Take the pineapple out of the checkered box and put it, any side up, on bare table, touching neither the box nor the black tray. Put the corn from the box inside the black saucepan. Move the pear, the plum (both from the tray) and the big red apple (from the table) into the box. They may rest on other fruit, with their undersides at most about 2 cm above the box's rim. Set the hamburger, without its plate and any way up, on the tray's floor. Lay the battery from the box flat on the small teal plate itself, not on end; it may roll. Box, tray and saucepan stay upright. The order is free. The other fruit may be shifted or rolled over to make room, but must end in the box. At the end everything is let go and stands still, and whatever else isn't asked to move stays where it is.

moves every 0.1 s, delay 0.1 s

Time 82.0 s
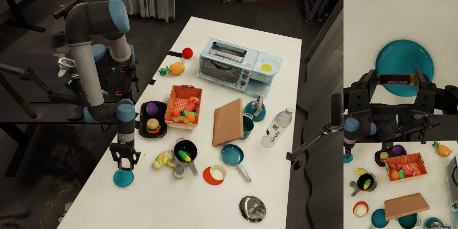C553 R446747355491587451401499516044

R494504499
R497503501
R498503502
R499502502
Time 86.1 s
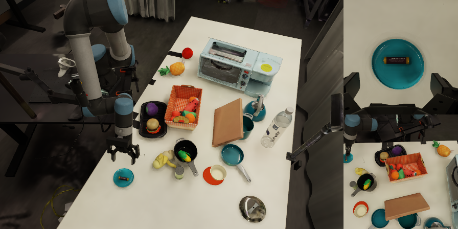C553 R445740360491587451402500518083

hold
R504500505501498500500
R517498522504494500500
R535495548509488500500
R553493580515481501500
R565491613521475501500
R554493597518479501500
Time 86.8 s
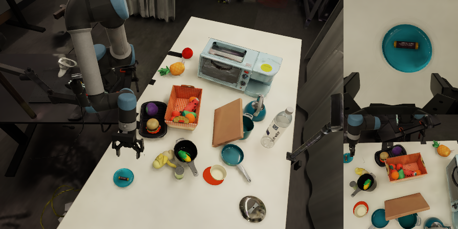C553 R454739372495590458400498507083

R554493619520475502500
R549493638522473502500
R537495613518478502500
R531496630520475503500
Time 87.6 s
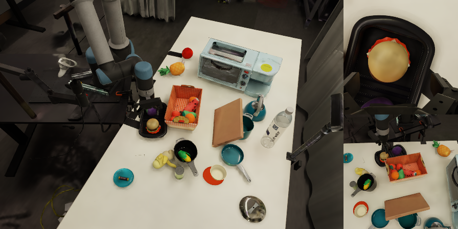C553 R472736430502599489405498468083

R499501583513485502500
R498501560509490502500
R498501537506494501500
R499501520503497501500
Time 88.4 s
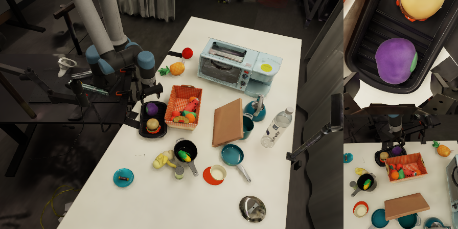C553 R472736450500600500410500456083

hold
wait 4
R501506498
R502521496500499499500
R503540495
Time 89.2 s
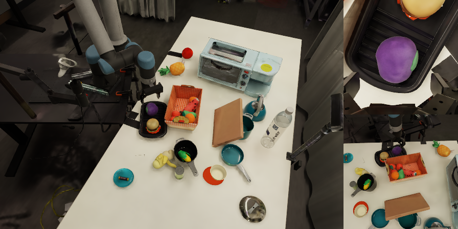C553 R472737450500600500410500456083

R502557495500498500500
R501563497500497500500
R499556499
R499540500
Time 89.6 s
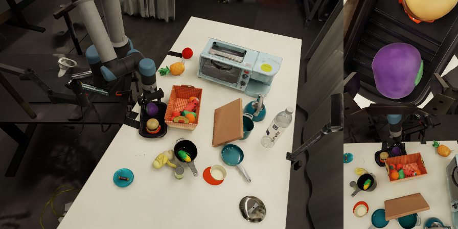C553 R472750450500600500411500454083

R498525501
R499514500
R499507500
R499504500
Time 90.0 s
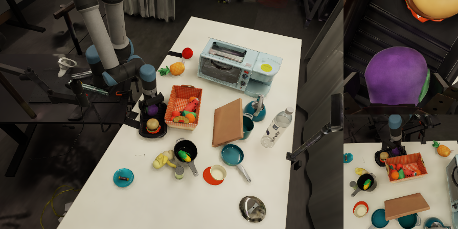C553 R472756450500600500412500453083

R499502500
hold
hold
hold
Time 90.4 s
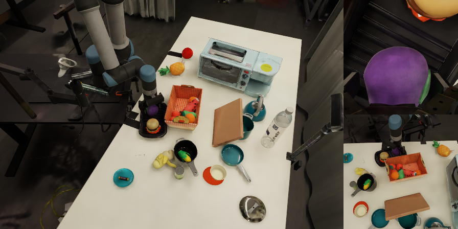C553 R472756450500600500412500453083

hold
R500500499500500500460
R500499499500500500460
R500499499500500500460
hold
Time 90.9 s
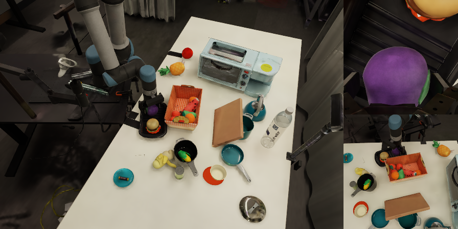C553 R472756450500600500412500453071

R500499500500500500460
R500499499500500500460
R501480499500500500460
R501462499500500500460
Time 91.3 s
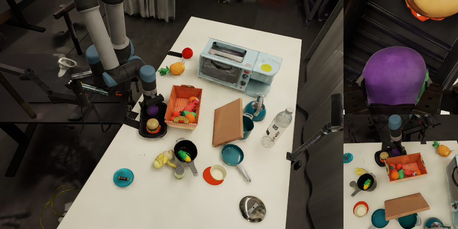C553 R472756450500600500412500453056

R507445501500501501490
R513435503500502502490
R524433507500503503490
R534433510500505505490
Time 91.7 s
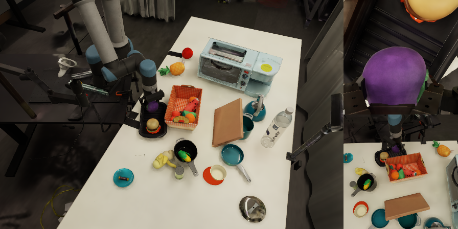C553 R474743450499600501411499454056

R541435513500506506490
R546437515500506507490
R537452512500505506490
R526467509500503504490
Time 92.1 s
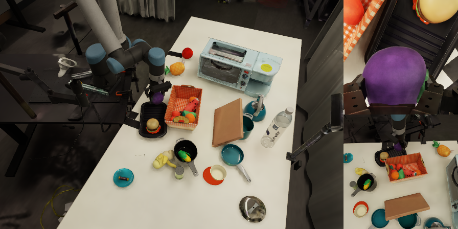C553 R483729453493600501409494458056

R515481506
R508490503
R504495502
R503498501
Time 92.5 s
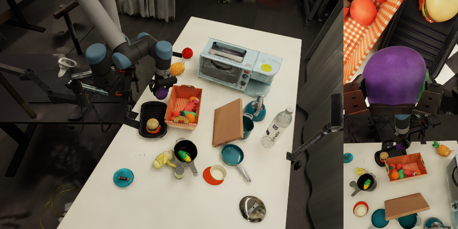C553 R486724454491600501409493460056

R502499501
hold
hold
hold
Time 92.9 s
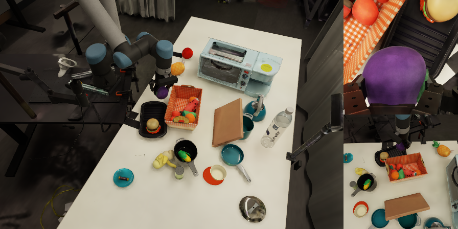C553 R487724454492600501409493460056

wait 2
R509501500500501501490
R532504503501502502490
R562509508502504505490
R589516517502506507490
R600523526501507508490
R590524528501506508490
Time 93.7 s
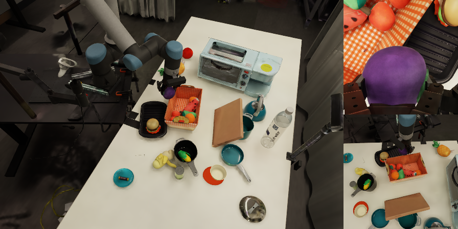C553 R502726457488599503408490463056

R565519523500504506490
R540514516500503504490
R521508509
R510505505
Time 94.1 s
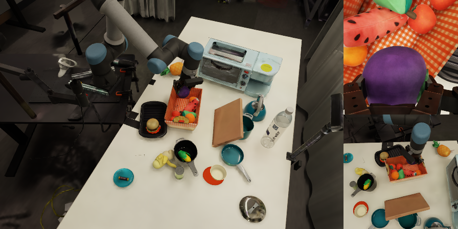C553 R517730462484599503407485466056

R504503502
R501502501
hold
hold
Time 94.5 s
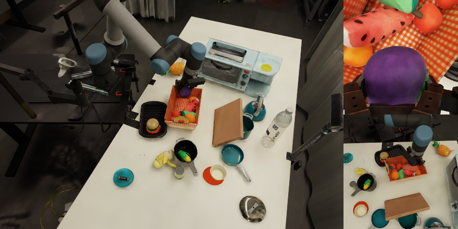C553 R519731463483598503407485467056

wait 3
R498513500
R494542500
R488570501
R485577502
R487562502
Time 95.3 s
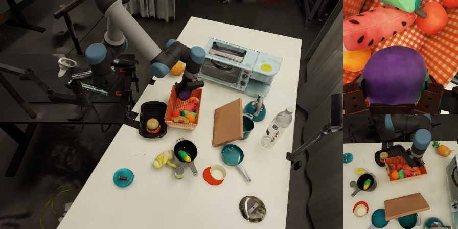C553 R517741463483598503407485466056

R489542502
R493524501
R495512501
R497506500
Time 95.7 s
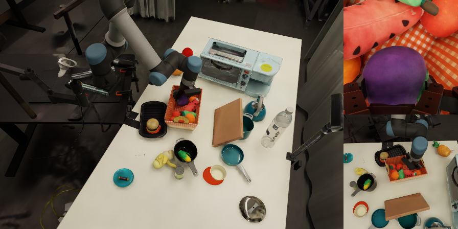C553 R515751463483598503407485466056

R497504500
R498502500
hold
hold
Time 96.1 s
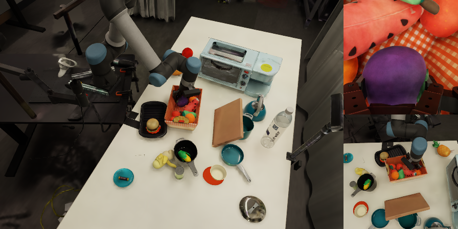C553 R515752463483598503407485467056

hold
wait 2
R501499500500500500518
R501499500500500500518
R501499500500500500518
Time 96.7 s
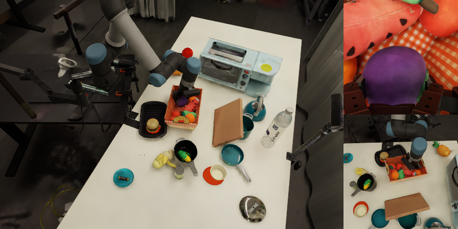C553 R515752463483598503407485467056

R501499500500500500518
R505477499500500500516
R509455498
R512435503500498499500
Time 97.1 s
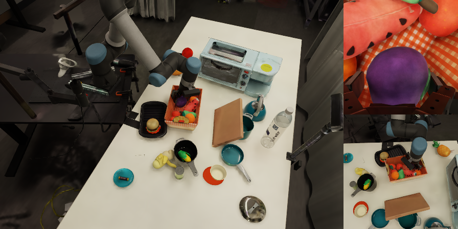C553 R515749463482598504407484467073

R514421508500496499500
R513418522500488498500
R512419536501481497500
R511422548502476497500
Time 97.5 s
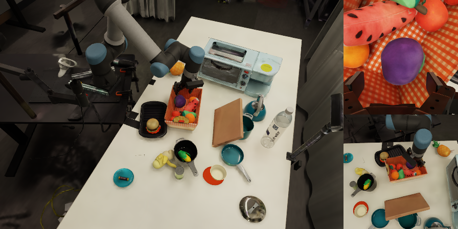C553 R518731466483598503409485462073

R508442540501480497500
R507443545502478497500
R507443548502477497512
R507438554502474497512
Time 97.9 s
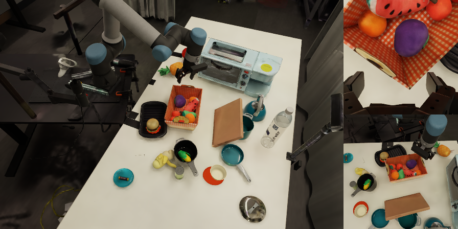C553 R520717476484599501417487445073

R506450543501479497512
R504464531501485498512
R503479519500491499500
R502488510500495499500
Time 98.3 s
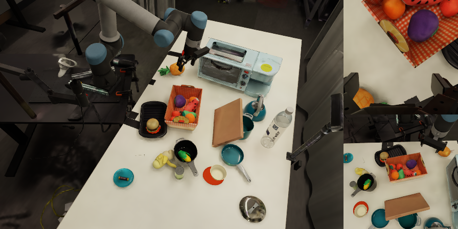C553 R521706485486599500427489432085

R502494506
R501496503
R501497502
hold
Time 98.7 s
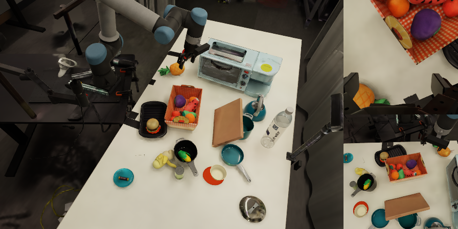C553 R521704487486599499429490431085

hold
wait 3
R504504507501497500500
R515513531501486499500
R529526566502471497500
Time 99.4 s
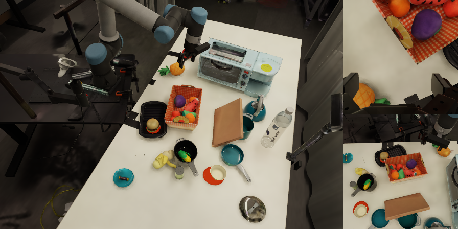C553 R522704488487599499430490429085

R540541609503454495500
R534537597503459496500
R533547629504448495500
R522536599503461496500
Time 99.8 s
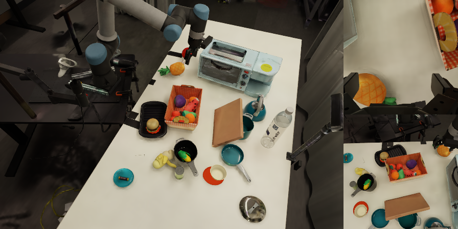C553 R530712510491600498456494410085

R516546628504451496500
R509536599503462497500
R501544626503453496500
R498535597502464497500
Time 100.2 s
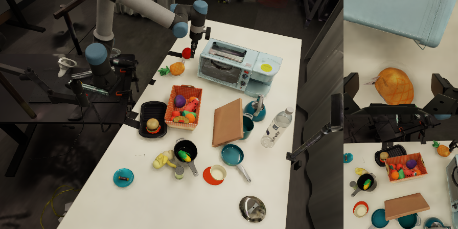C553 R534721537495600498491498400085

R489540614503458496500
R483541615503458496500
R481536602503463497500
R484528575502473498500
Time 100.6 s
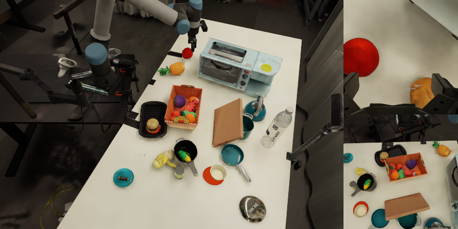C553 R531730564499600499525500403085

R488519547501483499500
R493511525500491500500
R496507512500496500500
R498505505
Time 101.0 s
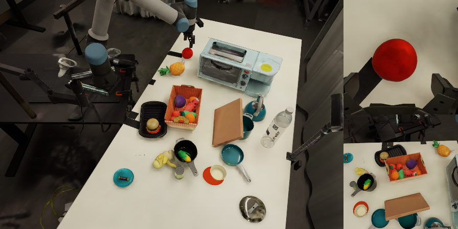C553 R529734575500600500538500408085

R499504502
R500503501
R499502500
hold
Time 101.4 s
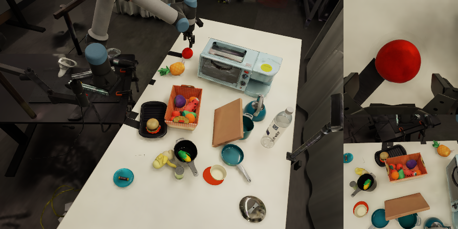C553 R528735576500600500539500408085

hold
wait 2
R501521499
R502560498
R502579498
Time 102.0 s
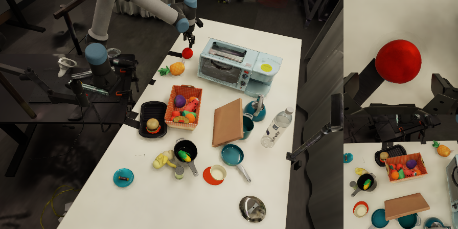C553 R528737576500600500539500408085

R501570498
R500550498
R499529498
R500515498
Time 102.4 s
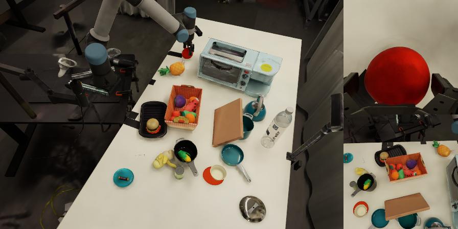C553 R529753576500600500539500408085

R500506498
hold
R500496499
R500495500
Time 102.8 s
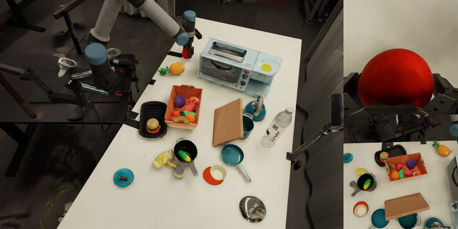C553 R529756575500600500539500408085

R500494500
R500494500
R501495501
R501496501
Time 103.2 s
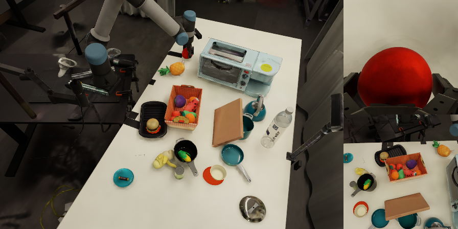C553 R528755575500600500539500408085

R502498501
R502499501
hold
hold
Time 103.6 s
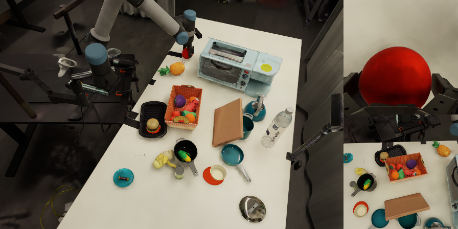C553 R529755575500600500539500408085

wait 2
R500501500500500500460
R499501500500500500460
R499501500500500500460
hold
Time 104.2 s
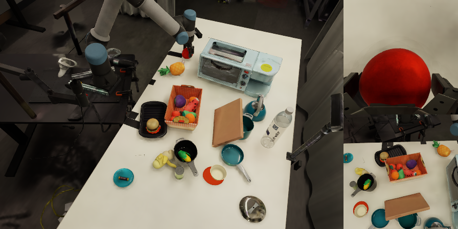C553 R529754575500600500539500408073

R499501500500500501460
R499501500500500501460
R498479499500500501460
R498456498500500500460
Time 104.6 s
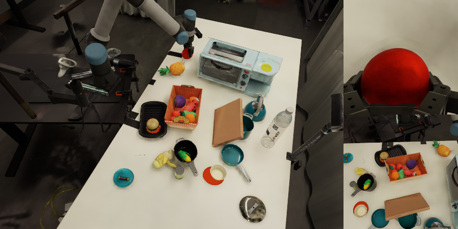C553 R529754575500600500539500408066

R497437488500505500490
R497424478500510500490
R496421464500516500490
R495421453500521499490
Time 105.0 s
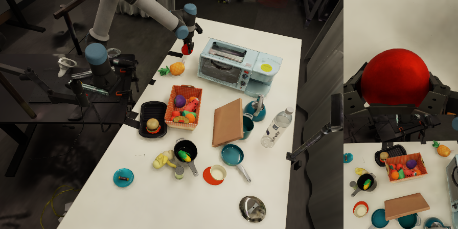C553 R528743573499600500536500407066

R496440460500517499490
R495442455500519499490
R493442452500520500490
R492438446500523500490
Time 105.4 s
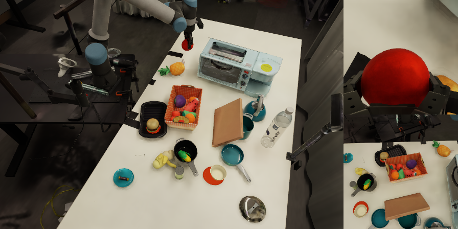C553 R527725562500600500519500402066

R491433441500525500490
R492448453500520500490
R492446452500521500490
R493443451500521499490
